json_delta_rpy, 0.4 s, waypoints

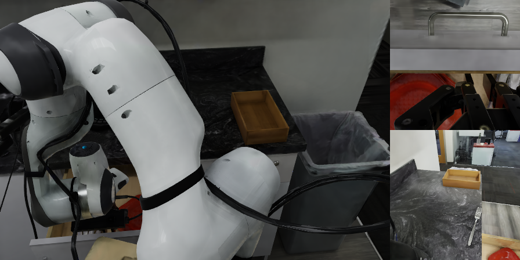R 208 355 115, 1 0 -100, -35 94 0, 21. Camera -283 -45 976, 75 20 -63, 26 -97 0

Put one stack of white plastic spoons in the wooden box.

{"arm": {"position": {"x": 63.2, "y": 64.7, "z": -2.4}, "rotation": {"roll": -0.2, "pitch": 0.5, "yaw": -14.1}}}
